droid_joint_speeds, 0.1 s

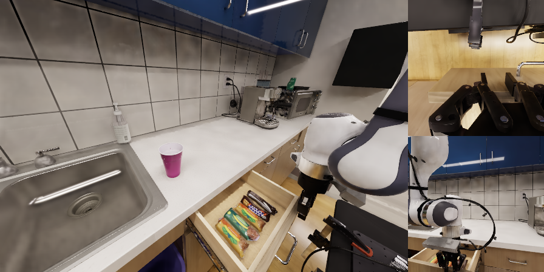R joints -12 9 -5 -167 -7 170 -11, 282 -86 130, -12 0 -99, 4 100 0, 36. Camera 313 381 553, 65 -63 -42, -68 -73 3

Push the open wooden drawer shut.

[-0.16, 0.30, 0.18, 0.13, -0.01, 0.55, 0.02, 0.60]
